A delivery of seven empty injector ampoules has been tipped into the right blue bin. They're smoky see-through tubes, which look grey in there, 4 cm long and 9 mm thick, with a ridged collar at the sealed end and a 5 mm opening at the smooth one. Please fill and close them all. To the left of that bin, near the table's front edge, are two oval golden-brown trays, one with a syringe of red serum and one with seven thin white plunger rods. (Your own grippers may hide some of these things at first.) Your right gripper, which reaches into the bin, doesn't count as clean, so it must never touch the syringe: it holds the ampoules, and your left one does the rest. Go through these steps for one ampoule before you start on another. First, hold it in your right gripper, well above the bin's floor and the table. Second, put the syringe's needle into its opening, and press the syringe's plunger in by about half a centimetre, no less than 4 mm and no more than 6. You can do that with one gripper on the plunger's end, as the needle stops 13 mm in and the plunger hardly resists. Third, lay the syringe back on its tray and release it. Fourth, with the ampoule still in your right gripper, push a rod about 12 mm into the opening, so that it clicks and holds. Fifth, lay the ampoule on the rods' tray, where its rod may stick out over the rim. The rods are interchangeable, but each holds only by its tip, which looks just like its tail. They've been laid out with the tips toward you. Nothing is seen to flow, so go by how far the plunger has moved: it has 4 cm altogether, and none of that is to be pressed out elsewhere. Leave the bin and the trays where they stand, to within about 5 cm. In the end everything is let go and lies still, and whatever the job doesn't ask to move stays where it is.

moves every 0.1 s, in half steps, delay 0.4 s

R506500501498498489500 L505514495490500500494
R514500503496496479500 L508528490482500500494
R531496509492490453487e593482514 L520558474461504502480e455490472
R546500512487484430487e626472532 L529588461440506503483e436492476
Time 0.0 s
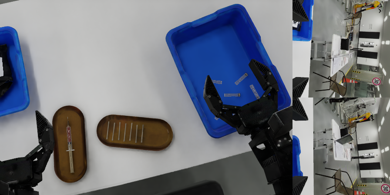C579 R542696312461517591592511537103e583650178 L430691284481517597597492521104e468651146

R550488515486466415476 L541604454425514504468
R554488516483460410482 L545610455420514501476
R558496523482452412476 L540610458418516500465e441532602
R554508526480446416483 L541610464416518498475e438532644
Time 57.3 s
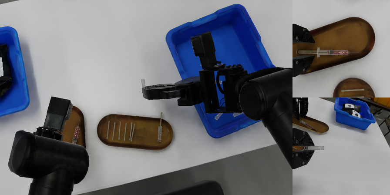C579 R499730300424564510562567540008e582650231 L448750260501600500598499479026e452654194

L543500520507600506496
L540500521509608506500
L542498522508610508495
L538498523508608510500
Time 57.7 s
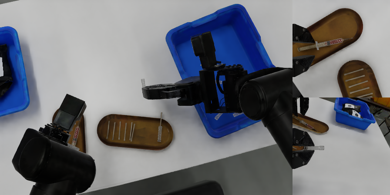C579 R499730300424564510562567540008e582650231 L454746262502600502583500445026e444653194

L543496528508608510495
L539498529510608512500
L540498531510608512495
L540498531509608514500
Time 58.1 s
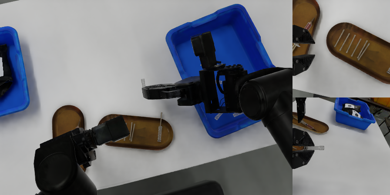C579 R499730300424564510562567540008e582650231 L466746266503600507520506402022e432647197

L543494538511606515500
L549494537511606515500
L551494540513606517495
L551492540513606517495
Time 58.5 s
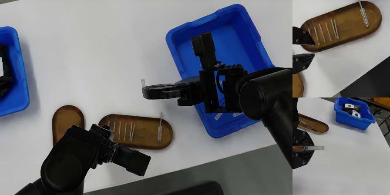C579 R499730300424564510562567540008e582650231 L476747270503599511444510418017e428640208

L546496535509588514495
L534500532509568514500
L520514521506540510500
L512524511503518505500
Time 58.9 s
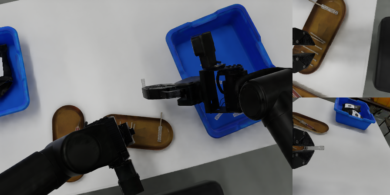C579 R499730300424564510562567540008e582650231 L487747274504599516402507482014e433634222

L503518503502506502500
L505508497
L503502497
hold
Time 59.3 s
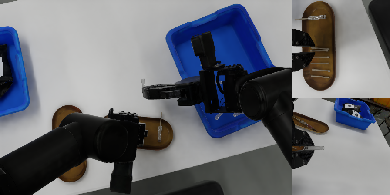C579 R499730300424564510562567540008e582650231 L491749279503598519401500514012e442630230

hold
L502504498
L502506498
L504510499498502500500
L506514499
L504512499
L505510497500502502500
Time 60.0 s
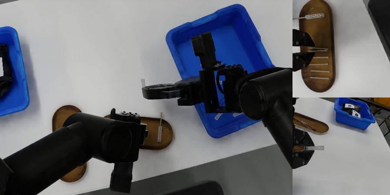C579 R499730300424564510562567540008e582650231 L492751279503598519401500515012e444631230

L502504500
hold
hold
hold
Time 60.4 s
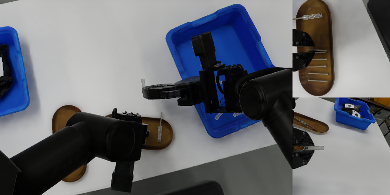C579 R499730300424564510562567540008e582650231 L492753279503598519401500515012e446631230

L502500498
L504502499
L504502499
hold
L500504500
L498504500
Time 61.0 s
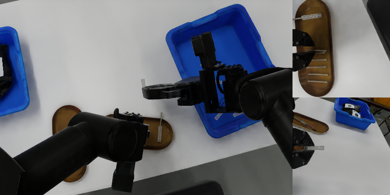C579 R499730300424564510562567540008e582650231 L493753279503598518401500516012e447631231

L500504500
L500504500
L500504500e500510490
L500506498e498512489
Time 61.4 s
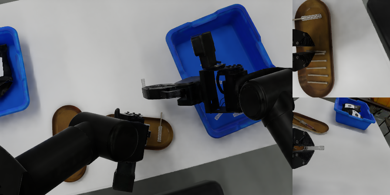C579 R499730300424564510562567540008e582650231 L493753279503598518401500516012e448632230

L499506496
L497504497
L498502500500500498488
L498502500500500500488
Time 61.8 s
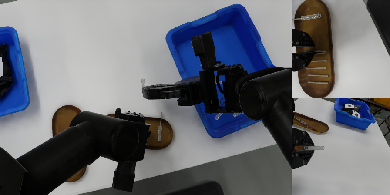C579 R499730300424564510562567540008e582650231 L494754279503598519401500516012e449632230

L498502500500498500493
hold
hold
L500500500
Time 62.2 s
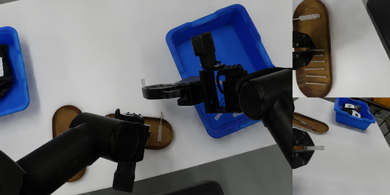C579 R499730300424564510562567540008e582650231 L493754279503598519401500516002e449633229

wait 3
L498486500
L496472499
L483436521505500497498
L471406541507498495498
L457386593518490485498
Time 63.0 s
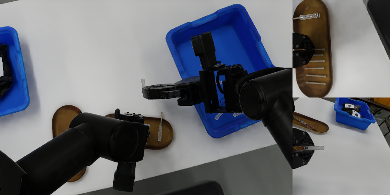C579 R499730300424564510562567540008e582650231 L493754278503598518401500515002e446632229

L457378632528486475498
L472396656536482467498
L498418661537480461498
L529456621533482460498
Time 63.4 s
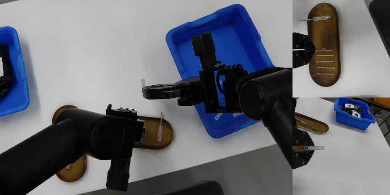C579 R499730300424564510562567540008e582650231 L491741283506598521401503514003e438628229

L546480588531484462498e525544481
L549504529519490471498e520546474
L535510499510492482498
L519510486504498491498
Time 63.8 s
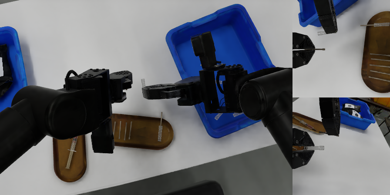C579 R499730300424564510562567540008e582650231 L489721316528583549405530504003e429624228

L509506486
L502502492
L503498497
hold
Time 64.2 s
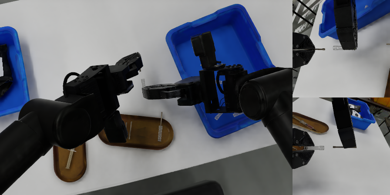C579 R499730300424564510562567540008e582650231 L496722319537573558410543503003e431630225

hold
hold
hold
L500500498
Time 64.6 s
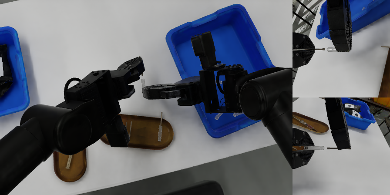C579 R499730300424564510562567540008e582650231 L497723317537573558410544503003e431631224

L499500494
L500504492
L502504490
L502504492
L501504494
L501502496
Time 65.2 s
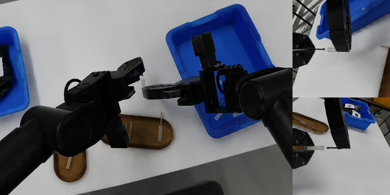C579 R499730300424564510562567540008e582650231 L497723317537572558410544503003e430631223

hold
L501502496
hold
hold
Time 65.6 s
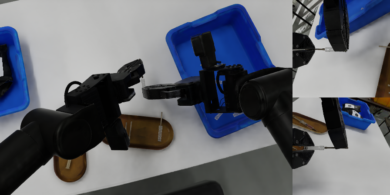C579 R499730300424564510562567540008e582650231 L497723316537572558410544503003e430631223

L500502498
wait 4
L501500496
L502502492
L502504490
L503506488
L502506490
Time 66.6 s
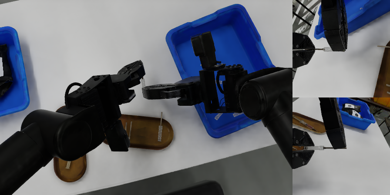C579 R499730300424564510562567540008e582650231 L497724315537572558410543503003e430631222

L503506488
L502506490
L502504492
L501502494
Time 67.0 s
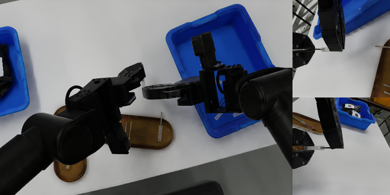C579 R499730300424564510562567540008e582650231 L497724314537572558410544503003e429632221

L501502494
L503502497
L503502497
L503504497
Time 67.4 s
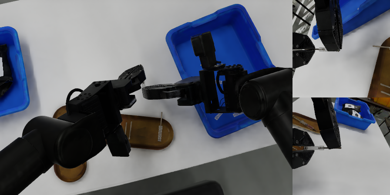C579 R499730300424564510562567540008e582650231 L497725313537572559410543503003e429632221

L503504497
L503502497
L503502497
L501502496500500500525
L501502496500500500525
L499498496500500500520
L493490503502498500508
L483476492497494497500
L473466482493490494500
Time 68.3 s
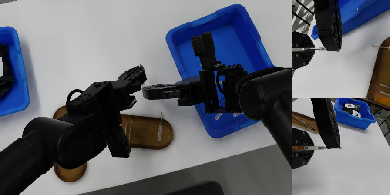C579 R499731300424565510563567540008e582650231 L498725311537573558410544503018e428632220

Re513494507 L456468466479468483500
Re514494509 L444478455465450474500
R509508488511510494493 L439490444454432467500
R506504475522522493493 L433496442448420466500
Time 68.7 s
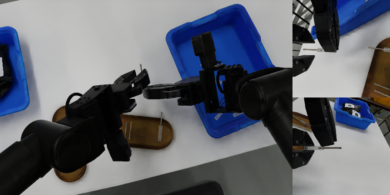C579 R499731300424565510563567540008e582650231 L496722309537574557411545499025e425632217

R504508425512534482493 L436502435450414467500
R507512395499542469493 L436502435452412469500
R500526379480542459493e461514379 L440504428453408473500
R497546374465542453493e430508419 L439502431454406478500e523540440
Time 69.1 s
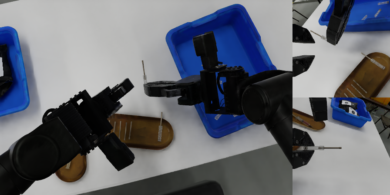C579 R500730302428565523568561541008e583651223 L485719298529584547435553446025e418634207

R494568398451530452493 L448502429458406478500e537544453
R480576416439522462493 L451502432461402481500
R484558470462512479493 L451512432464402488500
R487540503488502491493 L452522438467400493500
